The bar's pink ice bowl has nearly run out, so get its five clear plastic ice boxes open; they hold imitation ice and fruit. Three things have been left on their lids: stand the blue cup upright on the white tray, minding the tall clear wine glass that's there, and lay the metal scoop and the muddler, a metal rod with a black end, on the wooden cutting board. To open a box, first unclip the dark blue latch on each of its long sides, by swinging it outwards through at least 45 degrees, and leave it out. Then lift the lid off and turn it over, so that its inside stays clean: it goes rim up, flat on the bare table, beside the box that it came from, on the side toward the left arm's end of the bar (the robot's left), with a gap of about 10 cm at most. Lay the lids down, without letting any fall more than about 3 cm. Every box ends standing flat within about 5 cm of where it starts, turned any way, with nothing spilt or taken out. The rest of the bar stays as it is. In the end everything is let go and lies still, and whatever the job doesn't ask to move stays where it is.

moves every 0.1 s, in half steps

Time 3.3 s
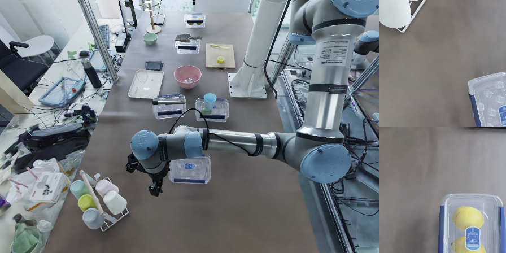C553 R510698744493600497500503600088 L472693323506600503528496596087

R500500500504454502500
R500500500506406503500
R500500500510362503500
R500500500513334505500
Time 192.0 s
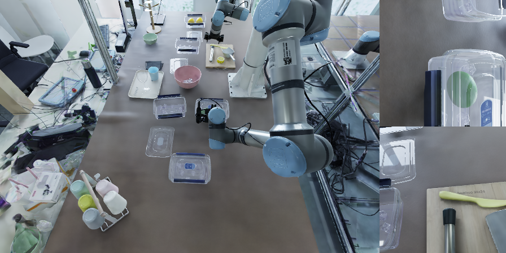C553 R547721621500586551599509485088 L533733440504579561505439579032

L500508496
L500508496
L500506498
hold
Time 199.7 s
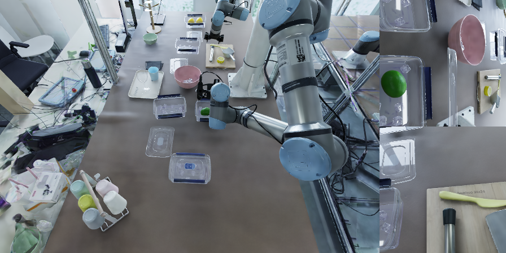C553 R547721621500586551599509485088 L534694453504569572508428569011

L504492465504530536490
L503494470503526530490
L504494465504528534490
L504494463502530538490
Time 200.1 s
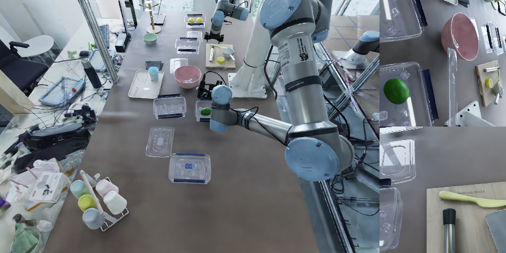C553 R547721621500586551599509485088 L534693449503569573523429566011

L503494470501524530490
L503494468502528534490
L502494464504530536490
L504494459504536542490
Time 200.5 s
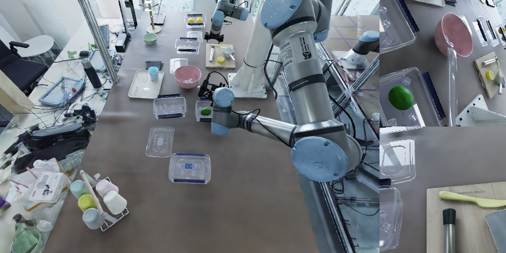C553 R547721621500586551599509485088 L534692445502568573540433562011

L505496455505538546490
L505498453503540548490
L507498451503540550490
L507500451503540550490
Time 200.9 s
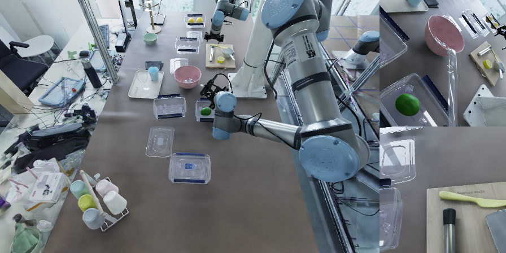C553 R547721621500586551599509485088 L535691439501567574564443551011

L507500451504540552490
L505500451504540552490
L505500451502540552490
L505500451502540552490
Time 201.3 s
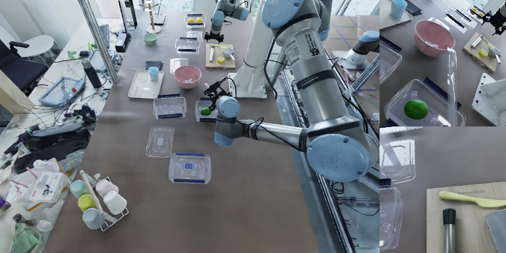C553 R547721621500586551599509485088 L536691434499566575582458538011

L505500449502540552490
L505500449502540552490
L505500449502540552490
L505500451502540552490
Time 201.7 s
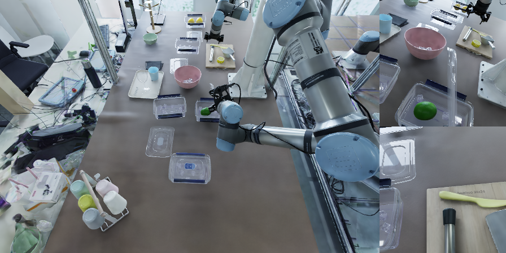C553 R547721621500586551599509485088 L536691428497565576595478523011

L505502451502540552490
L505502451500538552490
L507502451500538552490
L507502451498538553490
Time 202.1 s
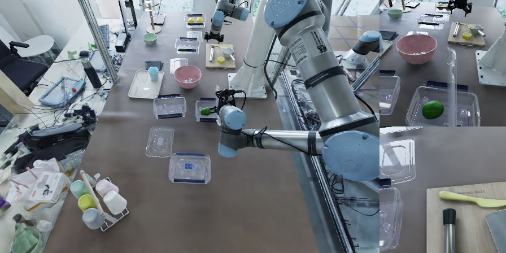C553 R547721621500586551599509485088 L537691422496564577600499507011

L505500449498538553490
L505500449496538553490
L505500449496538553490
L507502451495540551490
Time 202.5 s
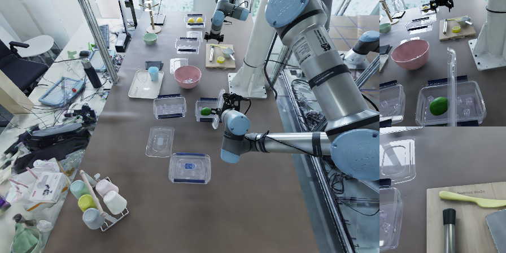C553 R547721621500586551599509485088 L538691416494564577597521491011

L507504451495540551490
L507506451495538551490
L507510451493538551490
L505514451493538551490
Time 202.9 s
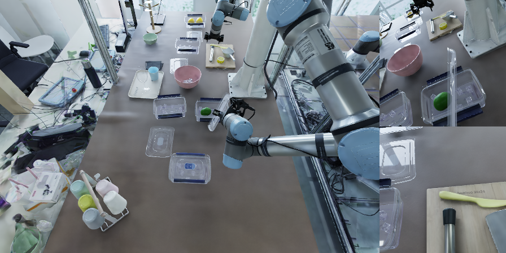C553 R547721621500586551599509485088 L539691410492564576588540475011

L505518453493536551490
L503522457495536549490
L504526459495534547490
L504532463495534545490
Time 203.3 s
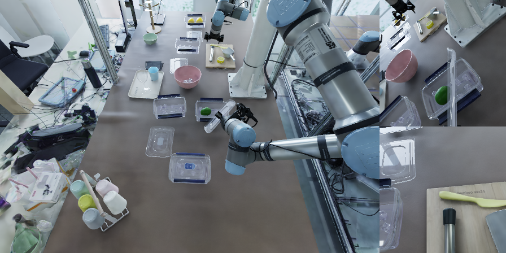C553 R547721621500586551599509485088 L539694405491564576573556461011

L504536465495532543490
L505540469494530541490
L503542474494528539490
L504544477494528537490
